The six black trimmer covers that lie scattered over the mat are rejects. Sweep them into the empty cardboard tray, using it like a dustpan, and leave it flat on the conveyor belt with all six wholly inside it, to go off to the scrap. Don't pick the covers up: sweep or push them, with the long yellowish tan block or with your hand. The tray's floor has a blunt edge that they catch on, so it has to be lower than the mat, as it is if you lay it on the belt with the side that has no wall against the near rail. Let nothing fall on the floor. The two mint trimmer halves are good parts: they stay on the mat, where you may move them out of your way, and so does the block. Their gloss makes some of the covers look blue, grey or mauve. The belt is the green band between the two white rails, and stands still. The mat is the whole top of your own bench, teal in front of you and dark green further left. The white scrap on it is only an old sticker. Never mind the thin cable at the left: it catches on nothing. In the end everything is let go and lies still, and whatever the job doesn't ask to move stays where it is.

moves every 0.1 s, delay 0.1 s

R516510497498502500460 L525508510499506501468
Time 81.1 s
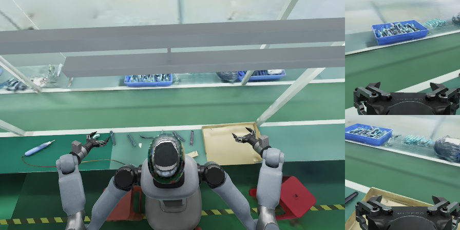C563 R610769358470558576592498538104e603739218 L380768353528557577594502465104e389740212

R532520494496504500460 L549515520498511501468
R541527492495506499460e506478499 L565518524498515501476e472479517
R541526492495506499465e508475500 L564518522498514501492e469473520
R540527491495506500477 L566522516496514502500
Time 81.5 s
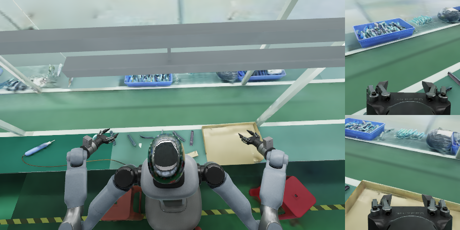C563 R621776356475561575594498533059e604736218 L398774360537559572588503452074e382736218

R541527492495506500487 L567521514496515502500
R541527492495506499500e510486507 L567520510497515503500e466480538
R541526492495506499500e511484508 L566519508497514503500e465477544
R541527491495506500500 L569521502496515503500
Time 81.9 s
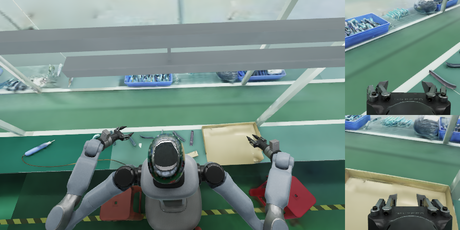C563 R637786352481566573597500526042e608730220 L424782365547564561577504436073e369729232

R541526491495506500500 L568521500496515504500
R541526491495506499500 L567520495496515505500
R541526492496506499500 L567519493496515505500
R542526492496506499500 L566519489496514505500
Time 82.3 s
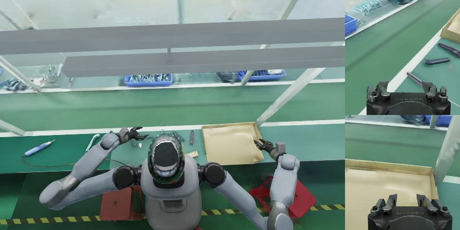C563 R652796349487570570598501518041e612728224 L450790365554570547562504422073e358722258

R542525492495506499500e514494517 L564519487496514506500
R542525493495506499500e514494518 L564519482495514506500
R541526491495505499500 L563520479495514507500
R526516493497504500500 L562520475496514508500
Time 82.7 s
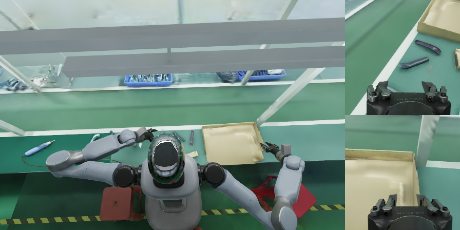C563 R668806345493575566599500511041e617727229 L476798359555577533546504411073e358715295

R510505498 L561518473496514507500
L559518469496513507500
L557518470497512508500e567488590
L557517467496513508500e580484583
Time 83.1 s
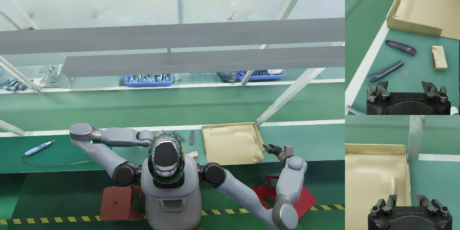C563 R672808344494576565600501508041e618727232 L500805347551584518529503404073e376713333

L554516469497513509500
L555515470498511508500
L556515468497511508500e597491543
L533509482498507505500e562486522
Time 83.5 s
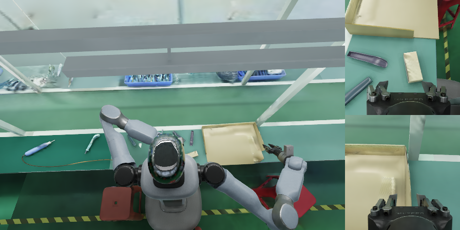C563 R672808344494576565600501508041e618727232 L521812332542591505512500401073e408710358

L511502502
L499501504
hold
hold
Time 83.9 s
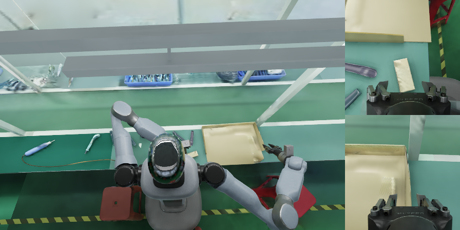C563 R672808344494576565600501508041e620727234 L527813329540592503508500400073e423708363

R505513512499500512500 L508518501500502500500
R510526525498500524500 L516536503500504500500
R512533528498501516500 L516539501e530515508
R509535523498502504500 L513532502500501500500e526509505
R496531518 L507517502
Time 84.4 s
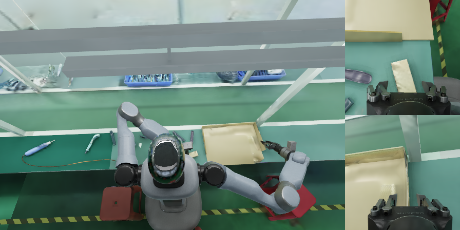C563 R674818354478573565597522508041e628729251 L532825330540592502504500400073e430713365

R493522519 L502506501
R497512510
R499505502
hold
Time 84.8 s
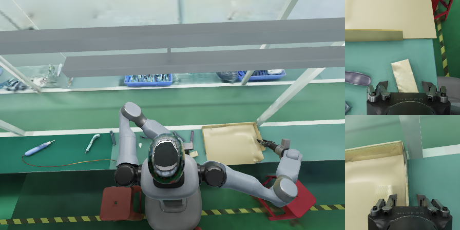C563 R672826360477573564597523508041e630730257 L533828330540592502503501400073e433714365

hold
hold
R500500500500500500460 L501500500500500500460
R500500500500500500460 L500500500500500500460
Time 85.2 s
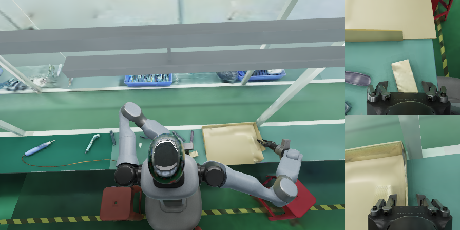C563 R672826360477573564597523508036e630730258 L533828330540592502503501400069e433714365

R500500500500500500471 L500500500500500500460
R501500499500501500490 L500500500500500500460
R501500499500501500491 L500500500500500500460
R501500500500500500491 L500500500500500500460
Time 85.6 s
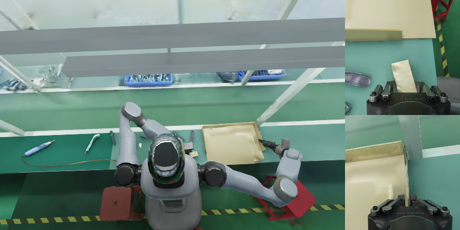C563 R672826360477573564597523508010e630730257 L533828330540592502503501400045e433714365

R500500500500500500491 L500500500500500500460
hold
hold
hold
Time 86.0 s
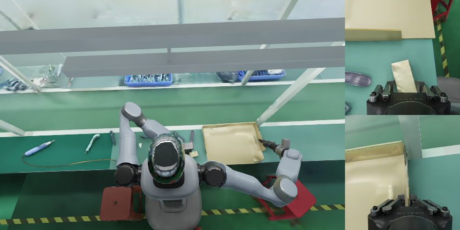C563 R672826360477573564597523508010e630730257 L533828330540592502503501400045e433714365

hold
R492484501
R484468502
R478456509
R476454513
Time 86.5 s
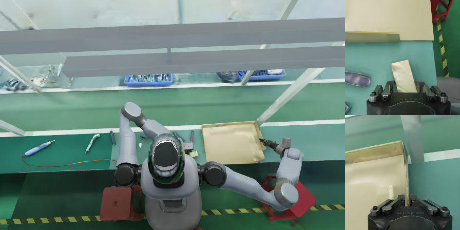C563 R670818360479574564597523506010e628729252 L533828330540592502503501400045e433714365

R484471511
R491489505
R497501499
R498500500
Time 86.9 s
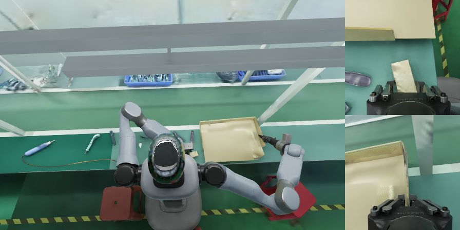C563 R665809363478573564597523507010e627728248 L533828330540592502503501400045e433714365

R498500501
R498500501
R498499500
R498499501
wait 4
R486499523 L500500500500499500514
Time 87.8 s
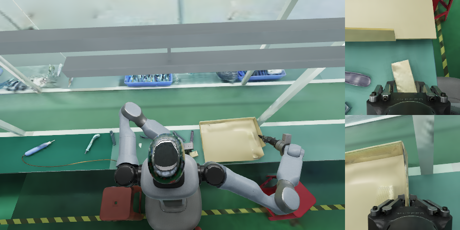C563 R665809363478573564597523507010e628728249 L533828330540592502503501400045e433714365

R472499546 L500500500500500500512
R460496560 L500500500499493502511
R460497558 L500500500499486505500
R461500554e510483539 L503500499499483505500
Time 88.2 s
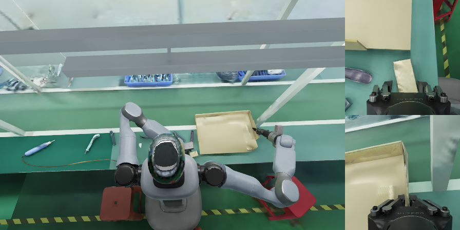C563 R655809381478573564597523507010e630727258 L533828331537593504511500401055e434715365

R459500554e509478544 L504500499499483505500
R457502551 L503500500499491503500
R457502549 L503499500e500510500
R456499550 Le495509499
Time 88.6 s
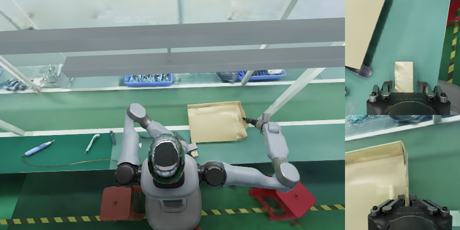C563 R639809403478573564597524507010e634720276 L534828330531595509527500404056e440718366

R455500550
R454503547
R454503546
R455502547
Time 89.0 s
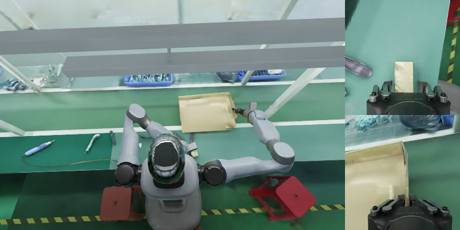C563 R621808424477573565597524507010e632711298 L534828330531595509527500404056e439720366

R454501548
R453507541
R452512534
R454524516
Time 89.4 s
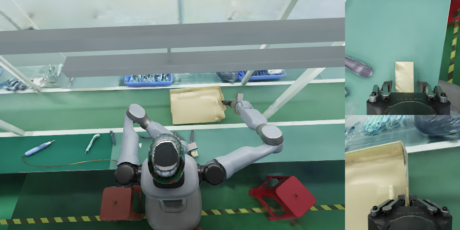C563 R602809443477573564597523508010e625707319 L534828330531595509528500404056e439720366

R455529504
R466538494
R474539494
R480529492499496500492
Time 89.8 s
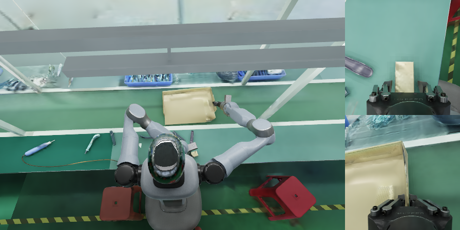C563 R586821446477573564597523508010e620711329 L534828330531595509528500404056e439720366

R479519489500493499492
R475510491500495499492e499507502
R470507490e498506502
R478502494
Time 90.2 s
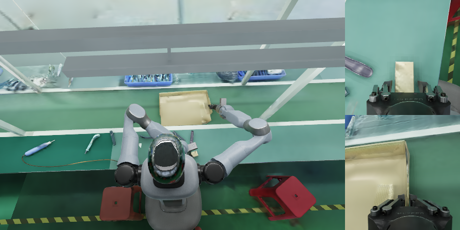C563 R578828443475573563597523513010e618714332 L534828330531595509528500404056e439720366

R489502497
R500502499
hold
hold
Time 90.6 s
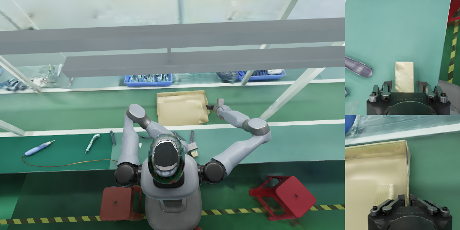C563 R573828442474573563596523513010e618715332 L534828330531595509528500404056e439720366

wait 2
L500500500500500500460
L500500500500500500460
L500500500500500500460
L500500500500500500461
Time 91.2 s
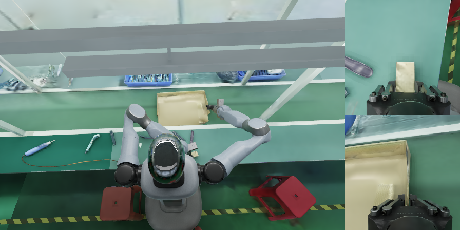C563 R573828442474573563596523514010e618715332 L534828330531595509528500404040e439720366

L500500500500500500461
L500500500500500500461
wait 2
L507500512501500501490
L515499524503501501490
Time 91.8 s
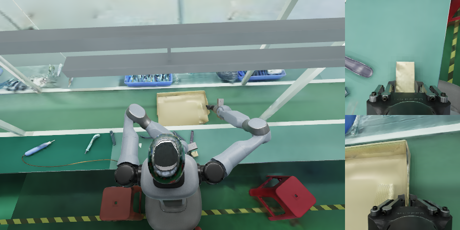C563 R573828442474573563596523514010e618715332 L534828330531595509527500404040e439720366

L520499534504500501490
L519498536505500501490
L507498541503500500490
L494500543
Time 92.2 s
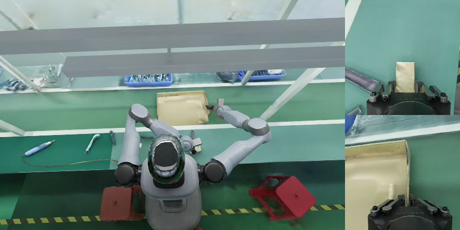C563 R573828442474573563596523514010e618715332 L541827342530595513525505403040e442719366

L484500552e483474499
L482500556e488467498
L481499562
L481500561
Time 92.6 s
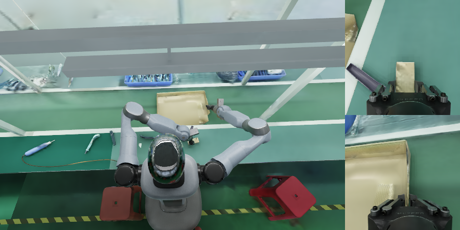C563 R573828442474573563596523514010e618715332 L537827361530594512525504403040e436713365

L482499559e497477497
L481499560e503474498
L483499564502512501490
L488499563502525500490
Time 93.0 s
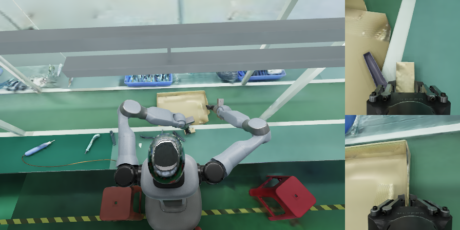C563 R573828442474573563596523514010e618715332 L531827383531595511521504402040e434706364

L489499567502516501490
L488500570502503502490
L494500559
L496501547
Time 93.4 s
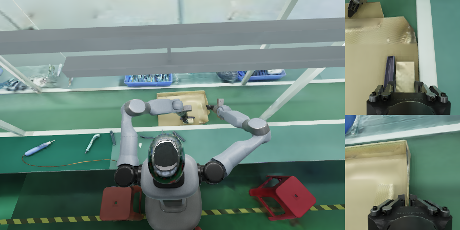C563 R573828442474573563596523514010e618715332 L528827406532595506503505400040e439704365

L499488515e496503500
L502475487
L501473457500502499490
L496479442499504499490
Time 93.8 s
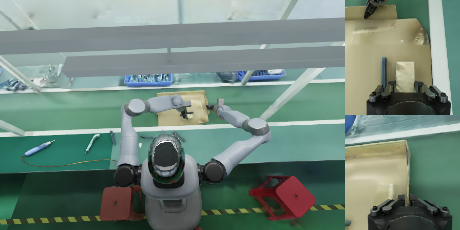C563 R573828442474573563596523514010e618715332 L527822410532595508505506400040e438704364

L485491431498507500490
L480496430499509500490
L475499429499510500490e473477487
L474500429499510500490e477475486
